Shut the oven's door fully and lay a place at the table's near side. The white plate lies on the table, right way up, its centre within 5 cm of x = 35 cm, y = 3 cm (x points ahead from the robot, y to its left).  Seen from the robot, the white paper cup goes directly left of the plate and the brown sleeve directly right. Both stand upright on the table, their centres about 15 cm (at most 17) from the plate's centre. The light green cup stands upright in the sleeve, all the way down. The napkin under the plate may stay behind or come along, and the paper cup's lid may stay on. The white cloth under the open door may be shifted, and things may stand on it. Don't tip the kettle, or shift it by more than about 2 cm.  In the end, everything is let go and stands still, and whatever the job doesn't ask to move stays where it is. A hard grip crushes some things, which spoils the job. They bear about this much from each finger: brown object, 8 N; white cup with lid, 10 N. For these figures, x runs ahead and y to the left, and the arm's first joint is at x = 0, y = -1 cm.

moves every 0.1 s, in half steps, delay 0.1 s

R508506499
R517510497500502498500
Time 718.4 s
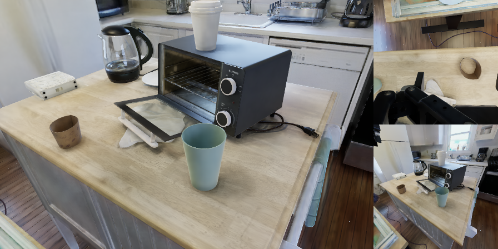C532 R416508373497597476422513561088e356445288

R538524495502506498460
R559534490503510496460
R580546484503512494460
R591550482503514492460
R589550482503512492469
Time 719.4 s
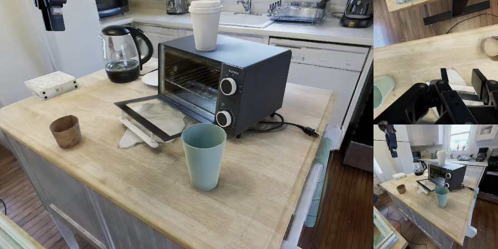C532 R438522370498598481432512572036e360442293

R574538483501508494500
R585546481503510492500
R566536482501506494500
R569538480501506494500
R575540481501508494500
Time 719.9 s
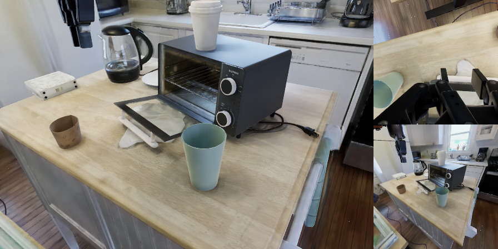C532 R449530368499599484436512576036e364440298

R585546479503510494500
R567536480501506496500
R571538480501506496500
R577538481501508494500
R587542479501510492500
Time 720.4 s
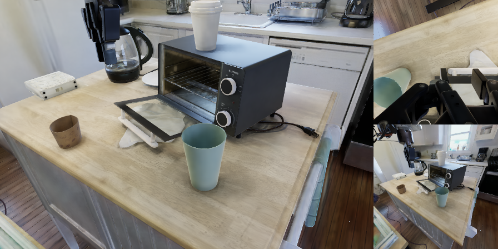C532 R460537366500599486442511580036e369438304

R570532482499506494500
R574534483499508496500
R580534484501508494500
R593540482501510494500
R598548477501510494500
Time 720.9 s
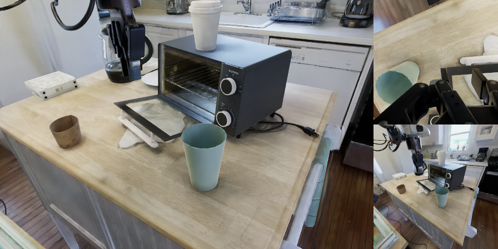C532 R472545364502599489447511584036e376436310

R600552477499508496500
R595552481499506496500
R591550482
R584548487500502498500
R575542489
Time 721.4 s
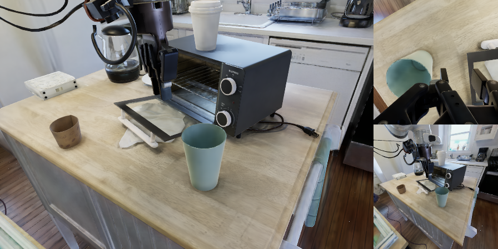C532 R487555361504599489453512587036e388436318

R560532493502502500500
R550526495
R543520496
R537518497
R533514496
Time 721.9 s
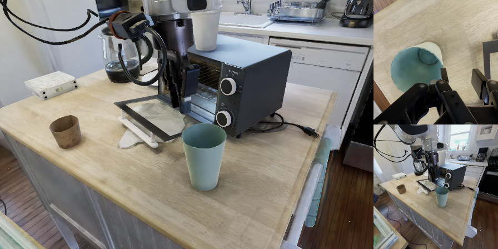C532 R495561359505599489454512588036e396438324

R531512498
R527508499
R527508499
R527510497
R525508496
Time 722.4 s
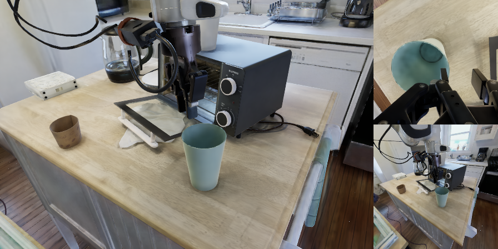C532 R498564359504599488454512588036e399439327

R521506496
R517502497
R514500499
R512498500
R512496500
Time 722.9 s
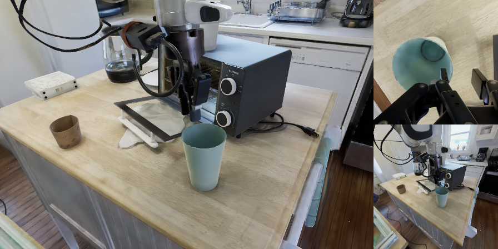C532 R499565359504599488454512588036e401439328

R510498500
R508498499
hold
hold
hold
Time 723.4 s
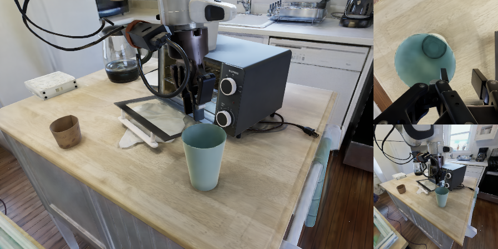C532 R501565358504599490454511588036e402439328

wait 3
R498506500
R498510498
R497524493
R496538491
R494548487
R493552484
R493544484
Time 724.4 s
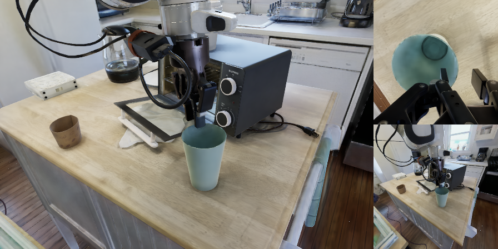C532 R501570358504599490454511588036e404440330

R494532489
R493518493
R493508495
R492502497500500498465
R492500497500500498465
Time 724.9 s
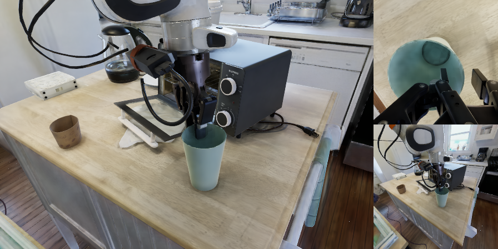C532 R502575356504599489454512588034e406442331

R492500497500500498468
R491500494500500500477
R493498495500500500486
R495496495500500500495
R496496497
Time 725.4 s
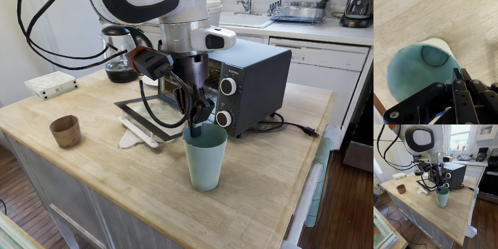C532 R501575356505599490454511588004e406441331

R496496497
R498496498
R498496498
R500496498
hold
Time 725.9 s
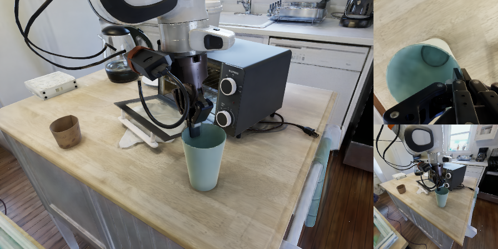C532 R500575356504599490454511588004e406441331

hold
R500488500
R500478500
R500456500
R498436498
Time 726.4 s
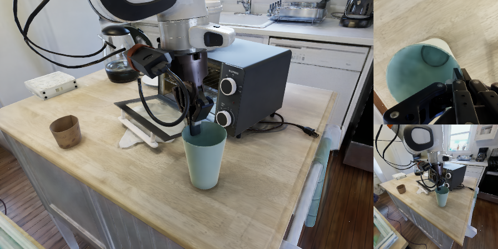C532 R501573356505599490454511588004e405441330

R498434498
R500440498
R500462498
R502482498
R502494498
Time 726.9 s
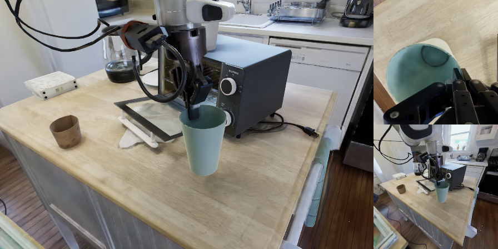C532 R500564356506599491454510588004e400439326

hold
hold
R504500499
R506500501
R506500503
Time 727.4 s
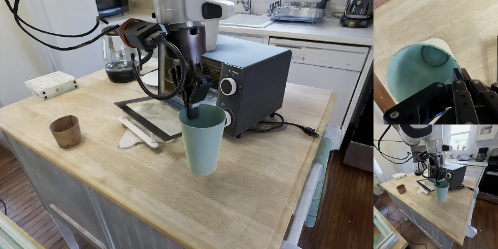C532 R500563356505599491453511588004e399439326

R506502503
R506504503
R504506503
R502504502
hold
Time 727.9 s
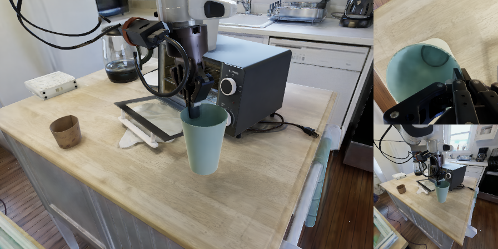C532 R501563356504599490453511588004e400439326

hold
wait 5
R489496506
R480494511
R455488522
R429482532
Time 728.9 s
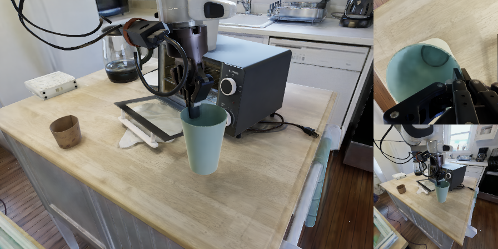C532 R500564357505599489454512588004e400439326

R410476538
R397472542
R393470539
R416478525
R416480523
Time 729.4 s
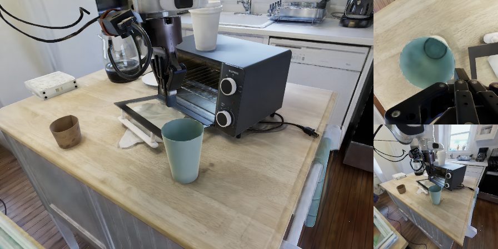C532 R488560365504599488454512588000e393437323

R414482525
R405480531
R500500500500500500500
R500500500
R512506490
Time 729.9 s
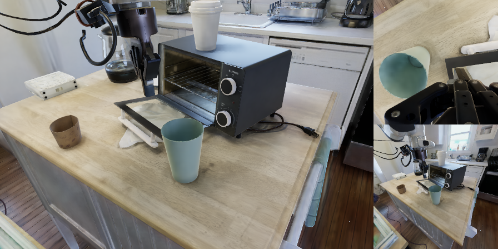C532 R478557370504599489454512588000e386436318

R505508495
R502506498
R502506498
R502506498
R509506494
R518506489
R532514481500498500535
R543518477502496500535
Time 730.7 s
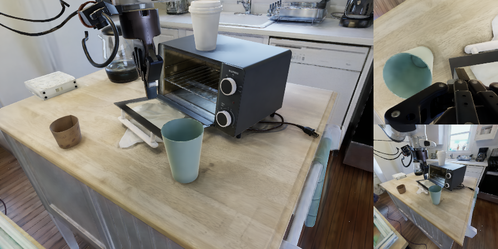C532 R479558369504599488455512588002e387436319

R542520481502496500532
R540522483502496498523
R535522488502496498515
R530520491502496498506
R528518493
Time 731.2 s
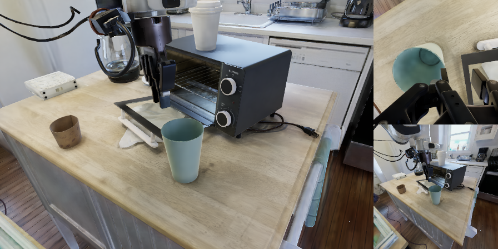C532 R484561365504599488455513588035e391437321

R526514492
R521510494
R521512496
R519514495504496499500
R519514497504496499500
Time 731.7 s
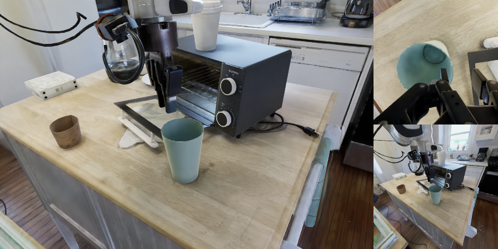C532 R487563363504599487454513588035e393437323

R515512497
R512508500
R510506502
R508504501
R508502501
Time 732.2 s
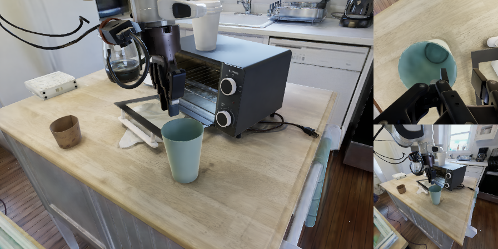C532 R488564363504599487454513588035e394437324

R508502501
R506502501
R502504502
R499502504
R497502506
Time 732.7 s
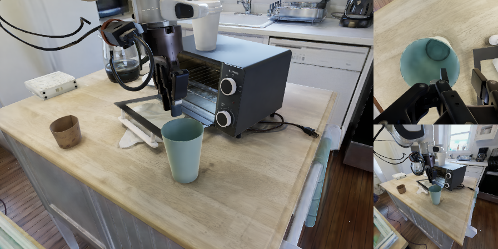C532 R490564362505599488453513587035e395437324

R497500504
hold
hold
R498506502
R498510502
R498526500
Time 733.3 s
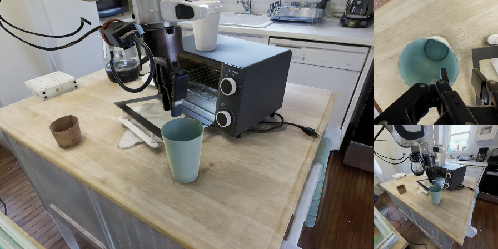C532 R490565363505599489453512587035e395437324

R498540498
R497550495
R497554493502502502500
R497546493
R497534493
